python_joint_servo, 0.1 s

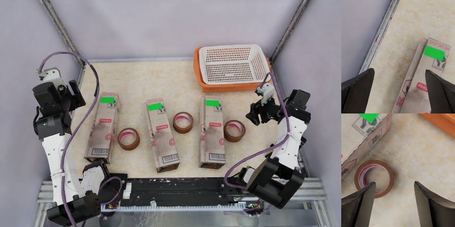R joints -29 66 57 -49 -48 -56, 281 -336 182, 65 49 -59, 63 -77 5, 55. L joints 22 49 65 -43 0 0, 252 409 296, 82 34 -46, 38 -92 0, 73. Camera -176 -26 961, 49 5 -87, 5 -100 -3
right.servo_j([-0.498, 1.157, 0.989, -0.857, -0.835, -0.971])
right.gripper.move(0.055)
left.servo_j([0.384, 0.854, 1.128, -0.742, 0.000, -0.008])
left.gripper.move(0.073)

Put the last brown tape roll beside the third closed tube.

right.servo_j([-0.503, 0.952, 0.992, -0.725, -0.561, -0.459])
right.gripper.move(0.065)
left.gripper.move(0.074)
